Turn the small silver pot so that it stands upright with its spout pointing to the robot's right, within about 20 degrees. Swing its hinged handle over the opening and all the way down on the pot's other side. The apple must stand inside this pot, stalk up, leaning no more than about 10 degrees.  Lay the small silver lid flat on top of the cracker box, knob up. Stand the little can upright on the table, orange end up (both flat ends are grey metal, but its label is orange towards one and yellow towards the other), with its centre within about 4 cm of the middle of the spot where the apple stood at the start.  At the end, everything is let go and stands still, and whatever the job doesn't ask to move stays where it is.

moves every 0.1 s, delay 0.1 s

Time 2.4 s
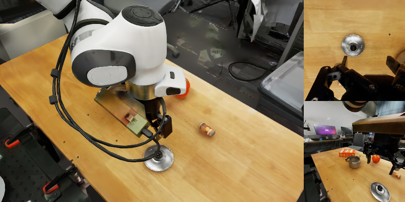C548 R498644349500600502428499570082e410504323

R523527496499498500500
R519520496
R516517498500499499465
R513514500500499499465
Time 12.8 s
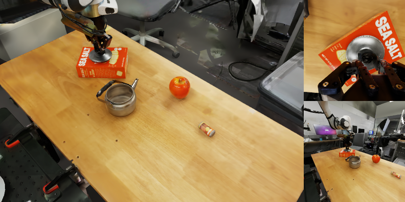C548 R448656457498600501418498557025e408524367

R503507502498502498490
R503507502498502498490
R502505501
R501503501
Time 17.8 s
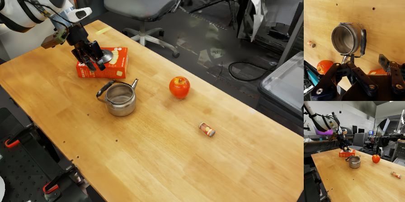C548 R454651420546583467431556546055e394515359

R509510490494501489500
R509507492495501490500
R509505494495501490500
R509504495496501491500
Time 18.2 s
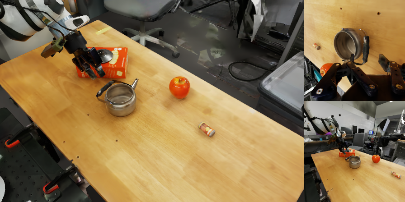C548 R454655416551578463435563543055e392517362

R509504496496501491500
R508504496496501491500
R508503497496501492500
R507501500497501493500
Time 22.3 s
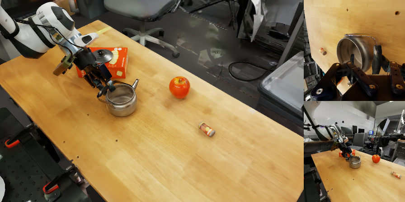C548 R464664407556570456443571541055e393524370

R506493503
R506487502
R505485501
R504483500
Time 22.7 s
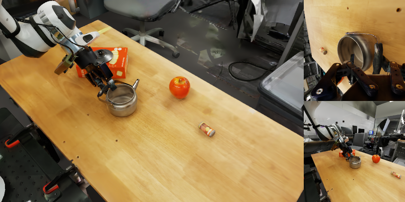C548 R465663408557570457444571542055e393524370

R503486498
R502489496
R501492495499499501460
R500494494498499501460
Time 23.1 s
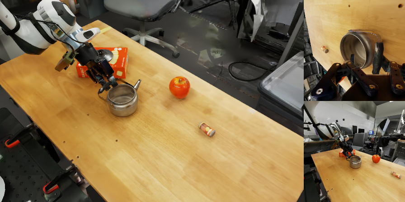C548 R466661409557571458444571544054e394522368

R500495494498499501460
R500495494498499501460
R500496496499499501465
R500498498499499501473
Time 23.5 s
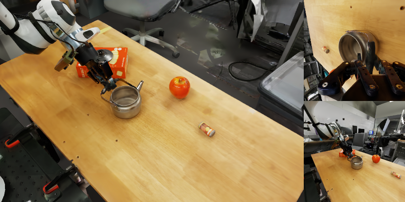C548 R466660408557571457444571543022e394521368

R500499499500500500482
R500500501500500500483
R499500502500500500483
R499500502500500500483
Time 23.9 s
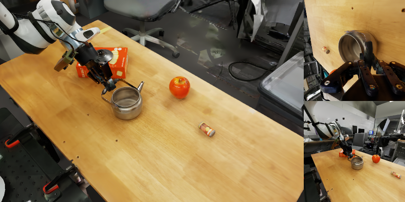C548 R466659407556571457443571542017e394521367

R499500502
R499500502
R499500502
R499500502
R499500502
R500500502
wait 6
R502498503503507503490
R503496506505513506490
R505494509508519509490
R507492510509522511490
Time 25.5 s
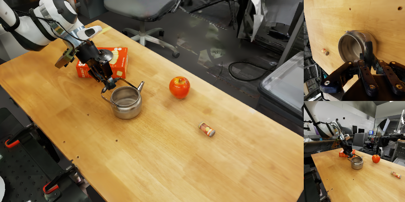C548 R466658408552573456444568548017e395521367

R508491510511523511490
R508491509511524511490
R507492508512524510490
R506493507513524509490
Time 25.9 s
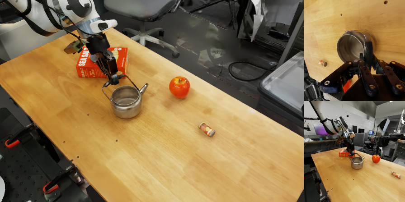C548 R469656411535581454450558564017e400521365

R506493506513523508490
R506493505513523508490
R506493504514524507490
R506493503515524507490
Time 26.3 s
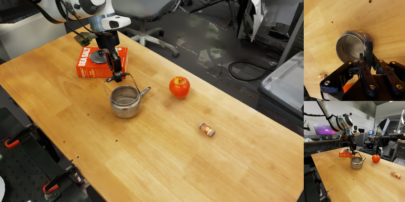C548 R471654413516590459465544583017e405520363

R507493502515524505490
R507493502516525504490
R507494502517525502490
R506495500517526501490
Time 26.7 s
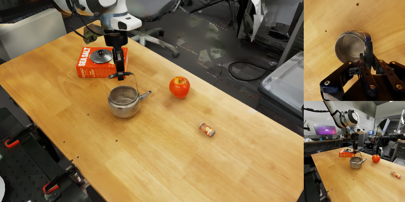C548 R474651413501595469482530594017e408518359

R505496497517527499490
R503496495517528499490
R502496494517528497490
R501495492517528497490
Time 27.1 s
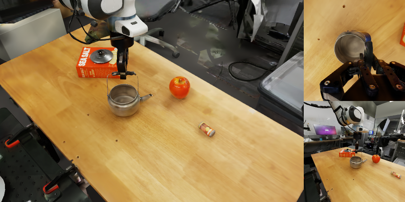C548 R476649413494599485504516599017e410515354

R501495491517529496490
R500494490517529495490
R499495488517529494490
R498495487516529494490
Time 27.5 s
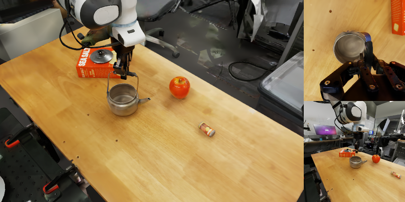C548 R478648412496600501527500596017e409511348

R496496485515529493490
R496496484515529493490
R495497484515529492490
R493497484514529491490
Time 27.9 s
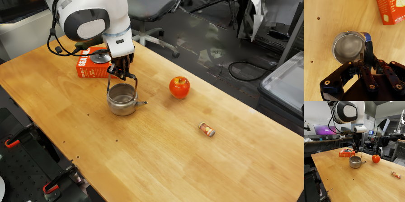C548 R478647410504599516549484586017e407508342

R492498484513528491490
R492498484511526492490
R493499487508519494490
R495500489505513496490
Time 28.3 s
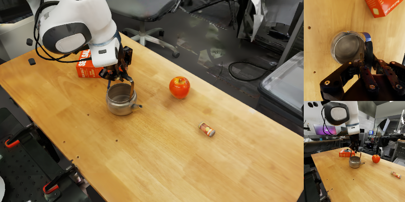C548 R477646408516595525564470571017e404506339

R497501491503509498514
R499501492502508499510
R500501493502507499510
R500501494502507499500
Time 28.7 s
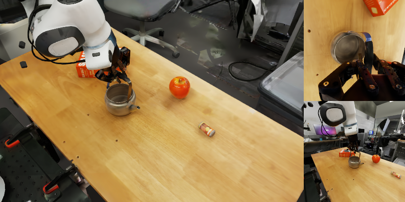C548 R475645407519595527567468567023e404506338

R500500495501505499500
R500500497501503499500
hold
hold
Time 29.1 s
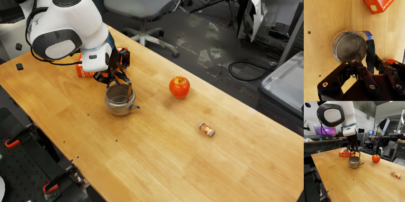C548 R475646405521594527570466563027e403506338

hold
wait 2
R497500496498499500500
R493499492497498500500
R489499489495498501500
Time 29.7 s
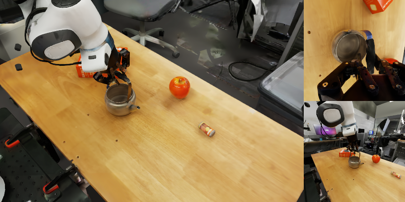C548 R475646405522594527570466563027e403506338

R486499486494498501500
R484499484494498502500
R483500482494498503500
R481502480493499504500
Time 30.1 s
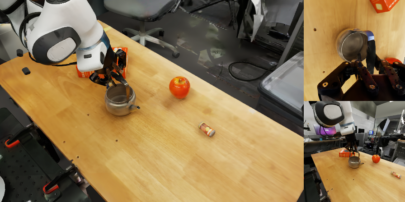C548 R472645402522595523568468566027e402504335

R480504478493499506500
R479510476491500508509
R479516476491500509509
R484524479490499509532
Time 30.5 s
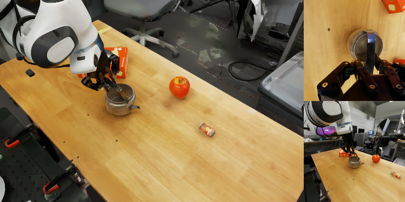C548 R466648397517597517570476568032e401503331

R488531483490499509524
R492531487491498507536
R495531491491498506528
R500525493492497504524
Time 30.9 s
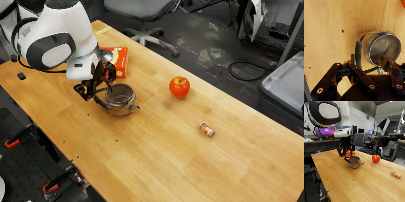C548 R461653392509599512572485568053e401504333

R503520495493497503516
R506513497495497502508
R507508498496497502500
R507498499497498502500
